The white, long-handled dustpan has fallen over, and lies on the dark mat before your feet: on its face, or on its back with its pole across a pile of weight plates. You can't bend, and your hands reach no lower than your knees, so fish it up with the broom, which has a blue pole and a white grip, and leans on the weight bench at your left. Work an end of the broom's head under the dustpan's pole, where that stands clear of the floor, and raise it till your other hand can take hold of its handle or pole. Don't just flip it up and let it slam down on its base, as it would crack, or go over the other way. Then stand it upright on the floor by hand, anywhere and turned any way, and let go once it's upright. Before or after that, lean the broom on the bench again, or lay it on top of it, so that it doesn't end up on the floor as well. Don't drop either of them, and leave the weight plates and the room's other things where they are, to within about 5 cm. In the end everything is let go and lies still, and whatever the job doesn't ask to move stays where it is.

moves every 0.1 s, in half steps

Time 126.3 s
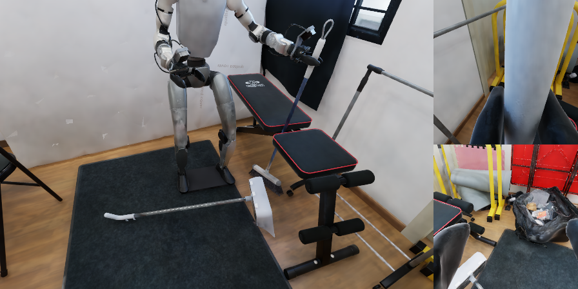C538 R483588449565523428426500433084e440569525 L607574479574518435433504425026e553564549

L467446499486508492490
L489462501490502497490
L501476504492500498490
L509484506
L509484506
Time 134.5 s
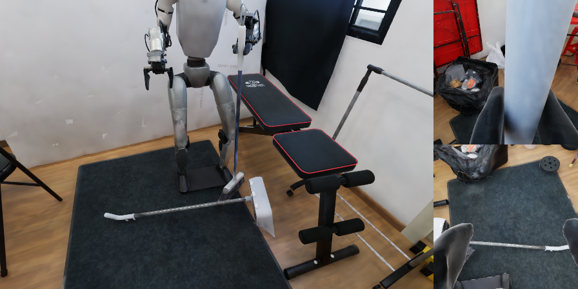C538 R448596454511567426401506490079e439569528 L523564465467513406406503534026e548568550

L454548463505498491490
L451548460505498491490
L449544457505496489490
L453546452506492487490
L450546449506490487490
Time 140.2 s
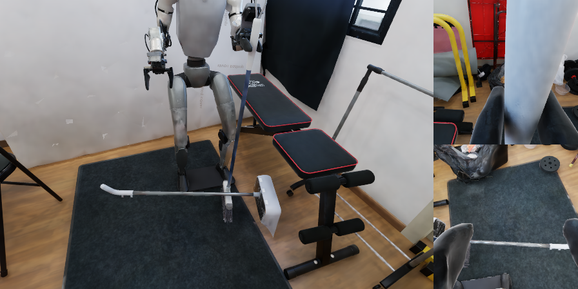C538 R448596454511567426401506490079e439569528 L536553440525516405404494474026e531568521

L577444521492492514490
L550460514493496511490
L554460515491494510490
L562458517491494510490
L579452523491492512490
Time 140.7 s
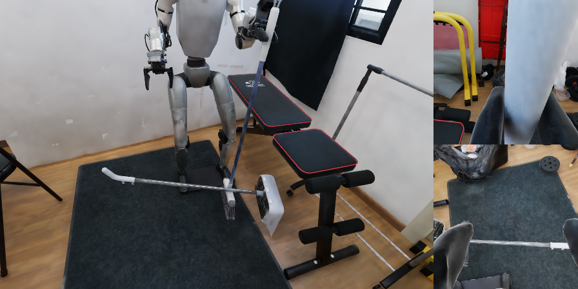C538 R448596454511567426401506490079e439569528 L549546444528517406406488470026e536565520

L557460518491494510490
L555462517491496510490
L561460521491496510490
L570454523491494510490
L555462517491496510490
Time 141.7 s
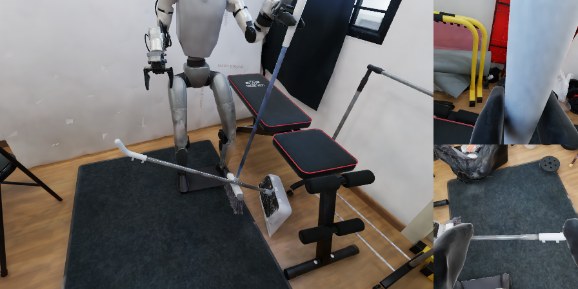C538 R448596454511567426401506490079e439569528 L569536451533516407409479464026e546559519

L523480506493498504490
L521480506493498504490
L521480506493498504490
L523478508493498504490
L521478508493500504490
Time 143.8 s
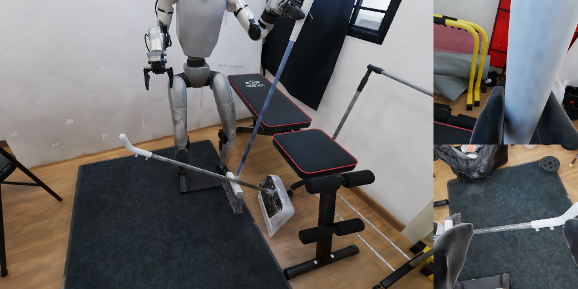C538 R448596454511567426401506490078e439569528 L575532453532513406410474465026e549555520

L540488507501498502490
L549484509501498504490
L551484510
L548488507501502504490
L548486507
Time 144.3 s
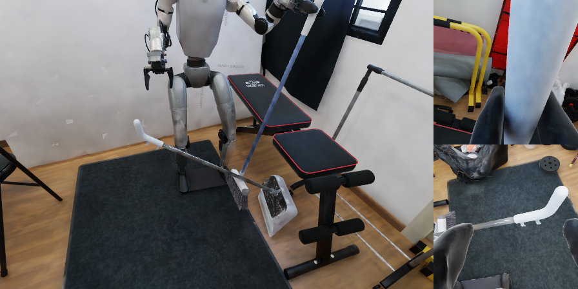C538 R448596454511567426401506490078e439569528 L585527454532513406411472465026e555549523

L543488503501502504490
L537490502
L525498500
L520500501
L518500501
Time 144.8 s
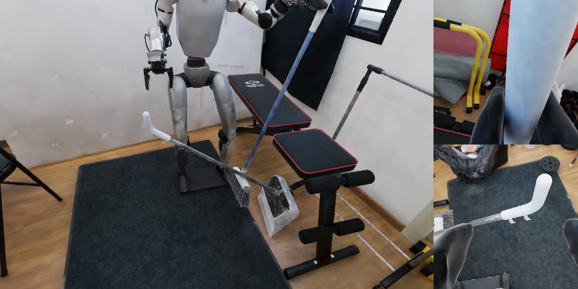C538 R448596454511567426401506490078e439569528 L591525455530513406411469467026e558544524

L522496504
L516500502
L515502504504498501490
L514502504
L514502504
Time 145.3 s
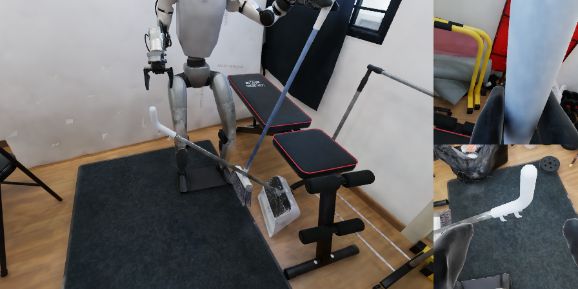C538 R448596454511567426401506490078e439569528 L594523455530513406411469467026e559542525

L512502503
L512504503
L508506502
L506508502
L502508501
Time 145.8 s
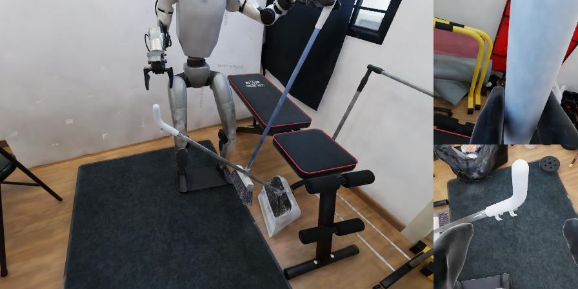C538 R448596454511567426401506490078e439569528 L596523455531513406411469467026e560540525

L502508501
L503508503
L503508503
L502506501
L502506501
L502506501
L499506502
L500504500
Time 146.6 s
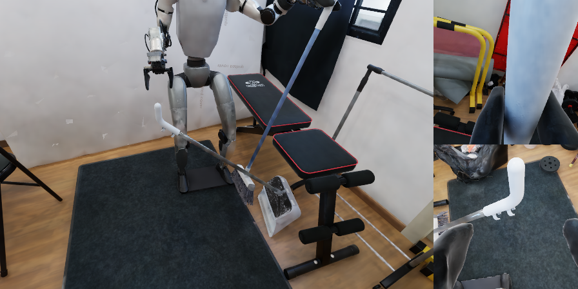C538 R448596454511567426401506490078e439569528 L596523455531514406411470466026e560540525

hold
hold
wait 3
R500504492498500501500
R502508484497500503500
R506518464494502509500
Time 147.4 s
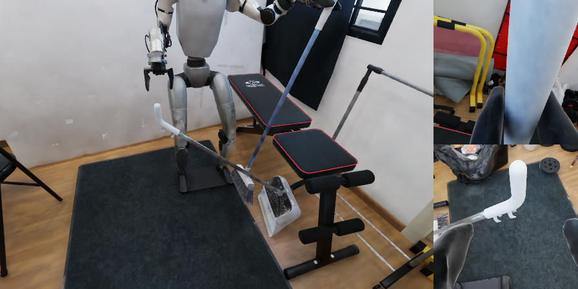C538 R449597452511566426401505490078e440569526 L596524455531515406411470466026e560540525

R505524452492502512500
R504532439490504516494
R505538437490504516494
R502540438492502514493
R502542445495502511500
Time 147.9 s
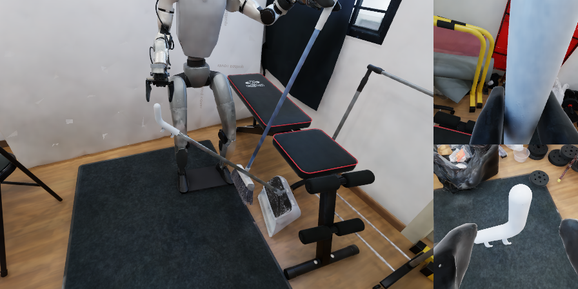C538 R450603439503561421400495492071e443568518 L596524455531515406411470466026e560540525

R501528465497500505500
R500524471
R502522471
R503520468
R499520475
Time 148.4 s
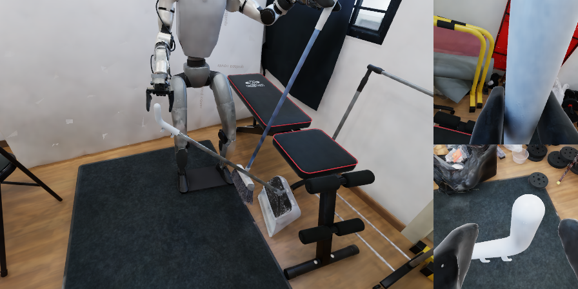C538 R451609433503561420400494492069e445566511 L596524455531515406411470466026e560540525

R497516479
R497512479
R499510481
R500508485
R500508484
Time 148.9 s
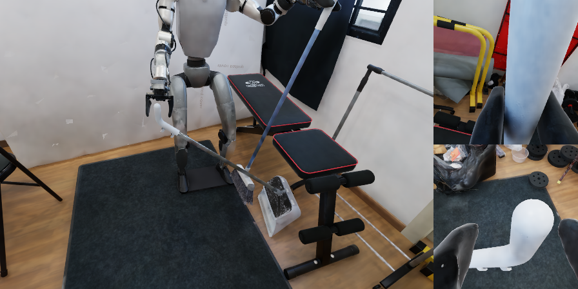C538 R450612429502561421400494493069e447564506 L596524455531515406411470466026e560540525

R501506482
R500502485
R500502494499500502460
R502496494499498502460
R504494493499498502460
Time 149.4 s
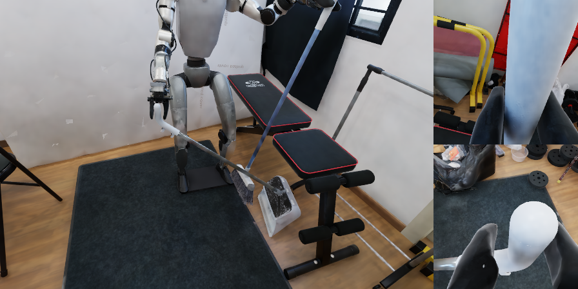C538 R450613428502561421400494493031e448562503 L596524455531515406411470466026e560540525

R506494493498498501463
R505494495498498501476
R505496495498498501478
R505496497500498500478
R505496497500498500478
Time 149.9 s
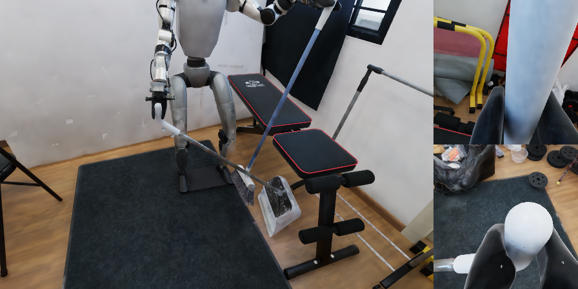C538 R450613428502561421401493493022e448562503 L596523455531514406411470466026e560540525

R502498499
hold
hold
hold
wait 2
R515488500499500502490 L499504504
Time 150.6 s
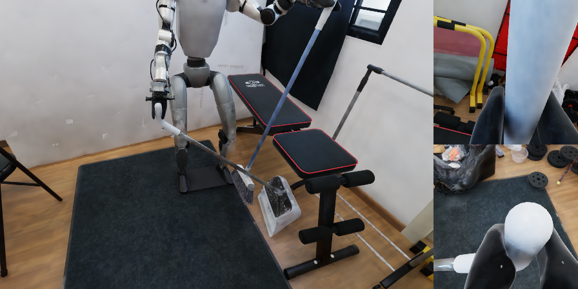C538 R450613427502561421401493492022e448562503 L596524456531515406411470466026e560541525

R529478502499500504490 L497508505500502500490
R543468501498500506490 L494510509500504500490
R547466502500500508490 L491506510499506502490
R549466503500500508490 L490506514499506502490
R549466503500500508490 L489504518499506502490
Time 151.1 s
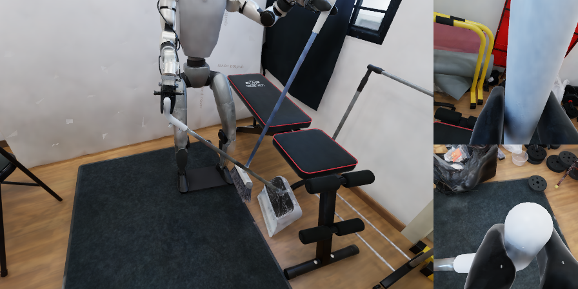C538 R459606428499561421401488492022e452564505 L595527457529517406410471467026e560543527

R551466503500500508490 L488506520499508502490
R553464502500500508490 L486506521498508501490
R551462501497500510490 L487506524498508499490
R550462499497500510490 L487502525496510499490
R543458495497500510490 L484502527498510499490
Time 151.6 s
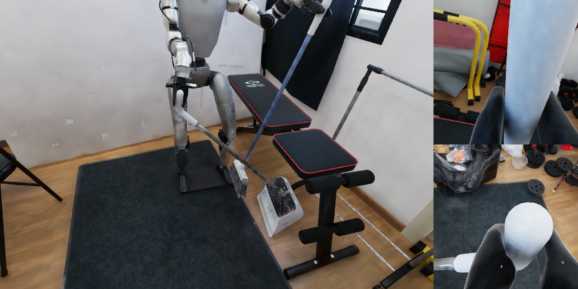C538 R471599428496561420402482491022e458563504 L593530462524517405409471472026e561546531

R534454489500498508490 L485502531498510499490
R523450483500498508490 L485500531498512499490
R518448480498498508490 L487498534496512499490
R517446476495498509490 L489492534496512499490
R519446474495496509490 L488488536496512499490
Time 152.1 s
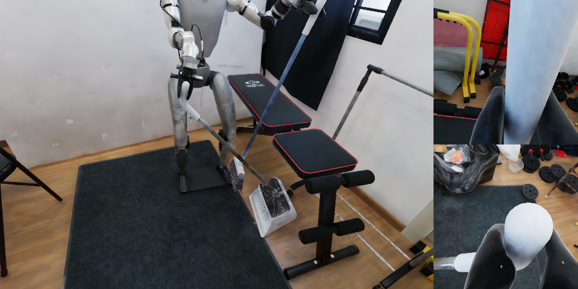C538 R475589424493560421404473489022e461558499 L590530469516517403406472479026e562548537

R515444467495496511490 L494484538497510497490
R509444465496496514490 L496484538499510498490
R504442462494494513490 L500478539499510498490
R500444461496494514490 L503472542499508496490
R498446460494492513490 L509472544499504496490
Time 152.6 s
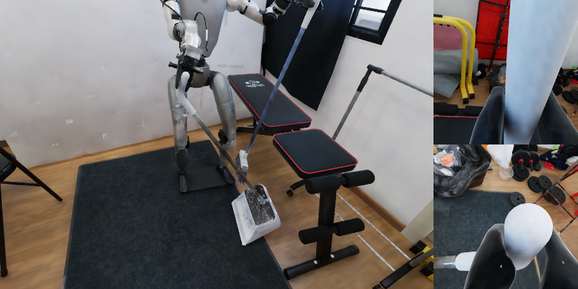C538 R474578416488558419409461486023e463550491 L589526477510516402404476486026e564545544

R497452464496492514490 L511470544499502496490
R495454465494492515490 L514480539499496496490e505482536
R495452465494492515490 L518488534500492494490e501492534
R492454467491492516490 L517510523498486493490
R487456470491490516490 L516518517494484492490
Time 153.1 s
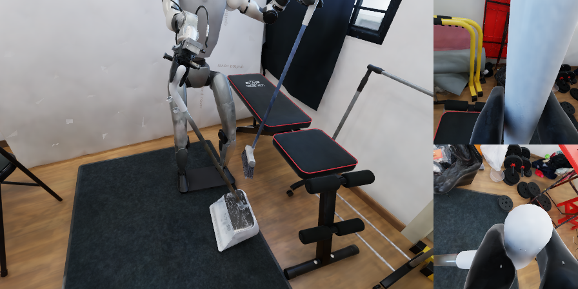C538 R471571410485556418416450482023e463542486 L591526483514517402404480482026e564545550

R480462476491490518490 L517528513495478488490
R475462479488492520490 L524544513499472489490
R475466485488492522490 L522552510503468490490
R475470491488492520490 L520552510501468490490
R469474498487492519490 L519556507503466490490
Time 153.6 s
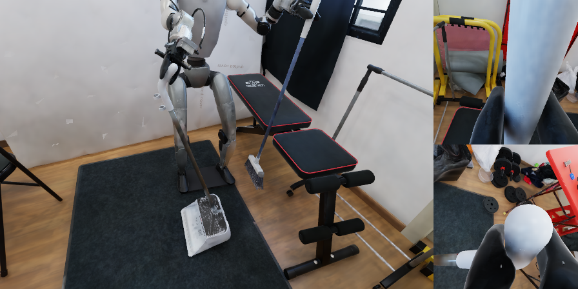C538 R464568408481551416425437478023e459542486 L593538484532516407407484465026e558557550

R466480503487492519490 L519558507505462489490
R467482508486492521490 L515556504507462489490
R469484508486492521490 L513554506507464489490
R475484510485494519490 L511556505508466492490
R483484508486496513490 L509548505506468491490
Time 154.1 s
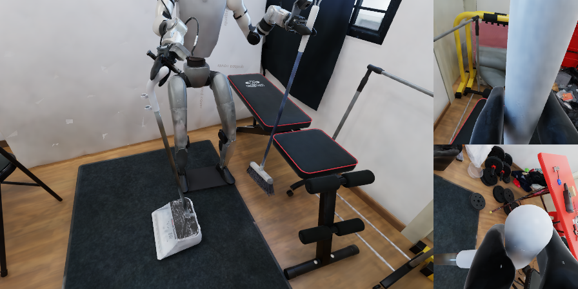C538 R456571412479546414436427476023e450548489 L595551484555518418418490443026e550567548

R493482502487496509490 L507532504504476493490
R496482501488498505490 L507524504504480493490
R496482499488498505490 L507522504503482495490
R494482498488500505490 L507524504505482495490
R492484498488502507490 L505522503505486495490e492506506
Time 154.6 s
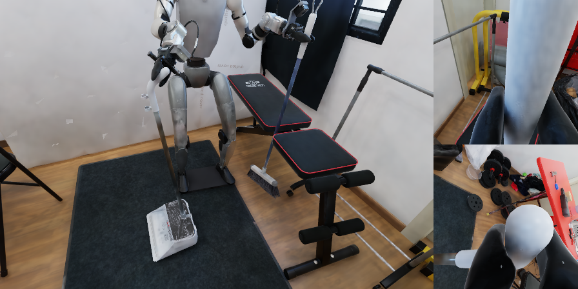C538 R456572414481544412439424475022e448551491 L595556483565517426426493433026e545571547

R490484497490502506490 L506518502505488495490e495502503
R490484497490504506490 L508516500505488497490
R492484498491502504490 L507516498504488499490
R495482497491502504490 L507514498504490499490
R495480495491502504490 L506508502503492497490
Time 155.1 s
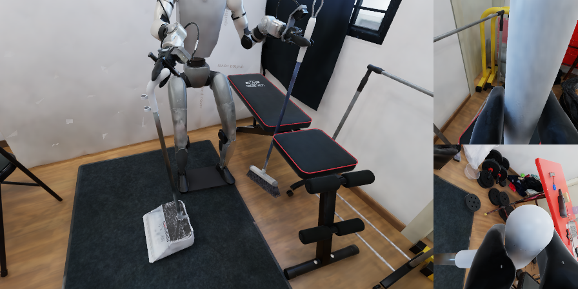C538 R456573415481543412441423476022e447552492 L596559482569519431430495429026e544571546

R493480494491504502490 L507504504503494497490
R491480494491504502490 L505500505
R491480494491504502490 L503500505
R493480494491504502490 L503502505
R495484495494502500490 L503500505
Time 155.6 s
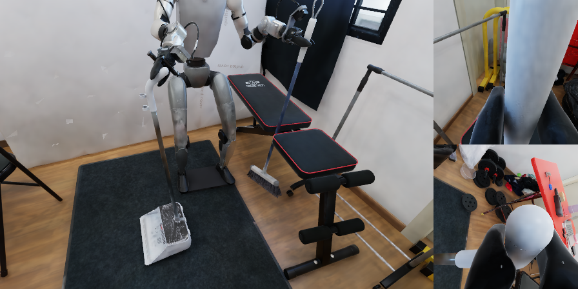C538 R455572414478540411442421479022e447552492 L596559483571519432431496428026e544571546

R499490496 L503500503
R502496499
hold
hold
hold
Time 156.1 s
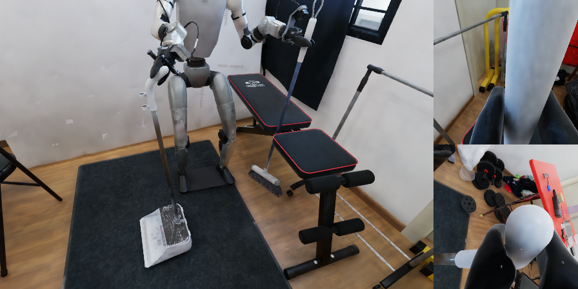C538 R455571414479539411442422479022e448552492 L596559483571519432432497427026e544571546

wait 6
R505502497 L508508500
R511504497 L515516500502496501490
R522510496501500504490 L535532501503488503490
R535516495 L548544498505484503490
R541522494502498507490 L561554498505480505490
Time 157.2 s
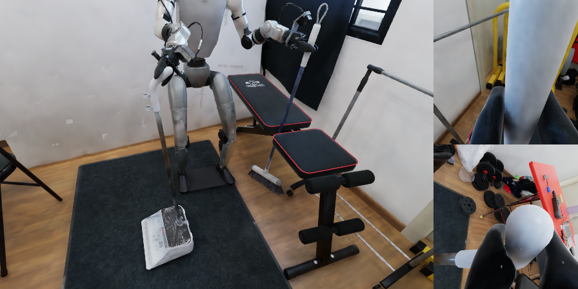C538 R460571413479539410442421479022e451551491 L603565483576522438437498422026e544571545

R535522495502500509490 L557552497505482503490
R524516496502500509490 L542536497503486503490
R522516496502500509490 L534528497502488501490
R522514496500500508490 L530522498502490501490
R526514497500500508490 L528522497502492501490
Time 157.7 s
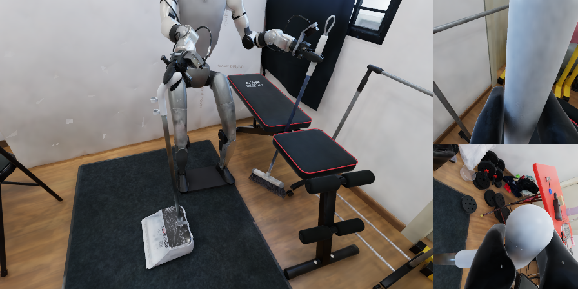C538 R466574412477539411445420479022e459549490 L612574483581525448446499416026e545570541

R519512499500500506490 L519516497
R519510499 L516510496499496502490
R515510498500500506490 L514506495500496500490
R517510498500498506490 L514504493500496500490
R517510498500498506490 L514504495500496500490
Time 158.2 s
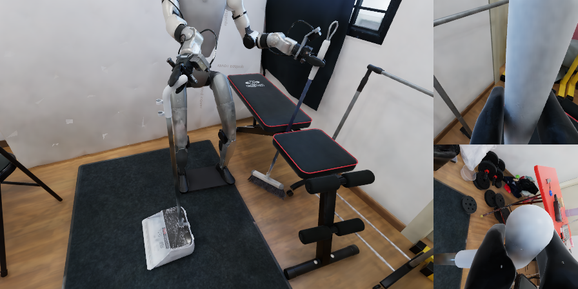C538 R470576411476539411446419479022e464547489 L615578483582528450449499414026e546569538

R515508500 L511502497
R516508500 L511500497499496498490
R515508500 L512500495
R513508499 L509498496
R506506502 L505496497
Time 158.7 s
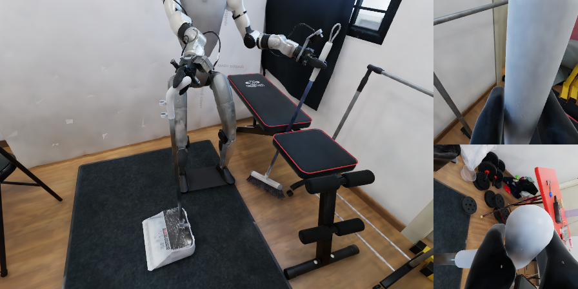C538 R472577411476539411446418479022e468544489 L617580483583527452451498413026e546568537

R503504503 L501494496
R503504503 L499494496
R504504501 L501494496
R504504501 L501494496
R503504503 L501496496
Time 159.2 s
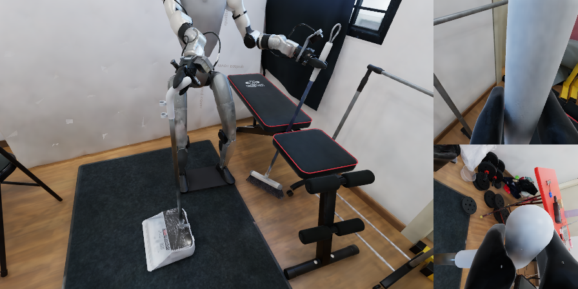C538 R472577411476538411447418479022e468544489 L617580483583527452450499413026e546568537

R503504503 L501496498
L500496500
L500496500
L500496500
hold
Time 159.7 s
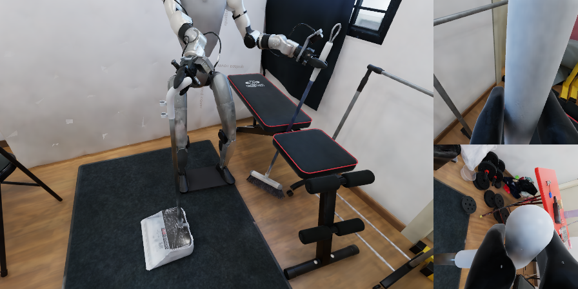C538 R473577411476538411448418479022e468544489 L617579482583527452450499413026e546568537

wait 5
R500500500502500501540 L500500500502500501540
R500500500502500501540 L500500500502500501540
R499502502502500501540 L498504499501500502540
R497508503504500501535 L494518498502500507532
R497508503502500501521 L494516498503500505518
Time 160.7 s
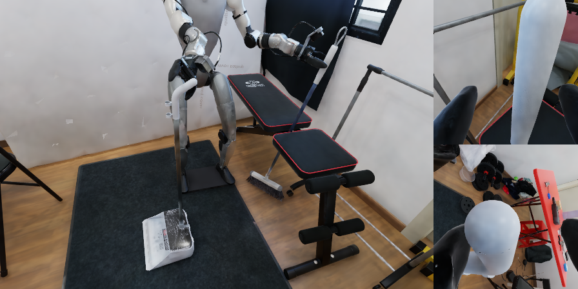C538 R473576411476538411448417479078e468544489 L618577483584525452451499413079e547568537

R498506501502500501509 L496512499501500504508
R498504501 L498508499
L498504499
hold
hold
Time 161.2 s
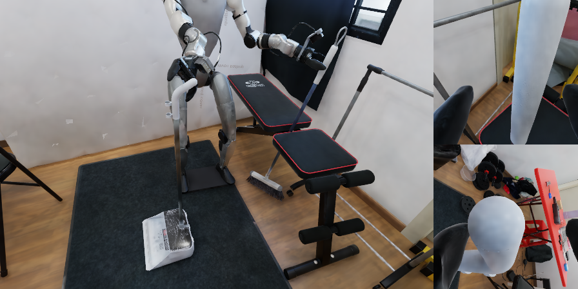C538 R473577411476538411448417478083e468544489 L617579483584527452451499413084e546568537

R503494513 L488494505
R506488524 L478490513
R519468545 L458478526
R524458558 L446474533
R521458553 L449472528
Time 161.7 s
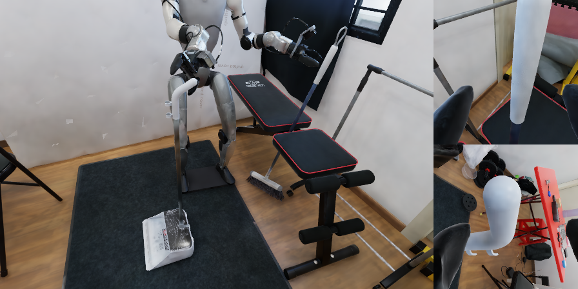C538 R475574419476539411449417478083e463551492 L610576487584527452451499413084e543572542

R518462548 L456470525
R511472542 L462480525
R510478540 L465484524
R510484534 L472486519
R509488527 L477490517
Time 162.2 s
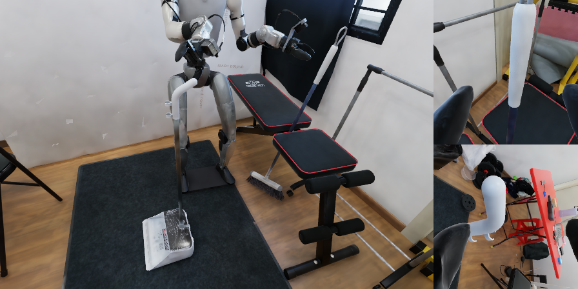C538 R477568427476538410449417479083e462554494 L602571491584526452451498413084e539574546

R507492521 L482494514
R505494518 L486498513
R504496518 L486500513
R504496518 L486500513
R504496518 L486500513
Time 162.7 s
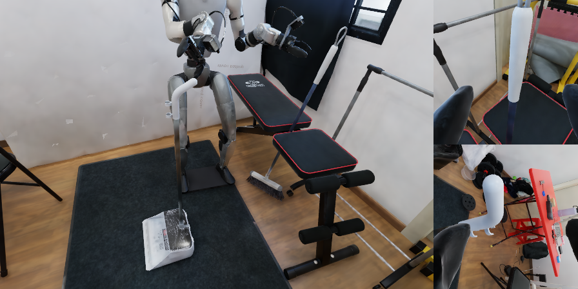C538 R478566430476538410449417478083e462554495 L599570493584526452451498413084e537575547

R502498515 L489500511
R499496510 L492504508
R495494503 L497506505
L498508506
R498506501 L499508504
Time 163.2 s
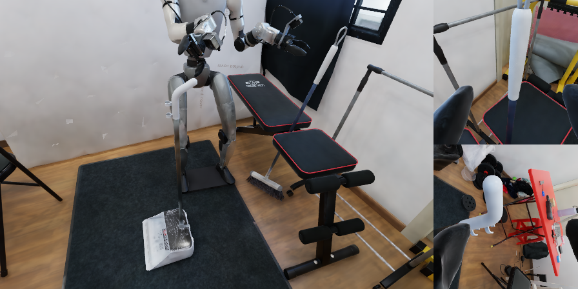C538 R479564432476537410449417479083e464556497 L597569493584525452451498413084e536575548

R498506501 L499508504
R499506502 L499508504
R498504501 L499506504
R498502501
hold
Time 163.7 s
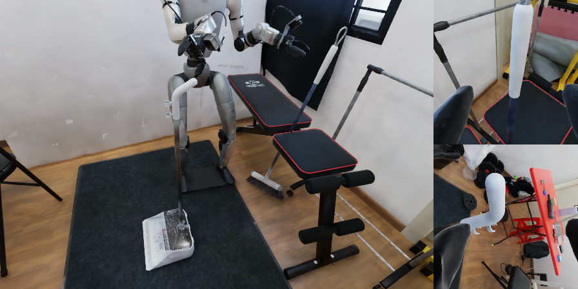C538 R479565432476538411448417479083e464556497 L597570494584526452451498413084e536575548

hold
hold
hold
hold
hold
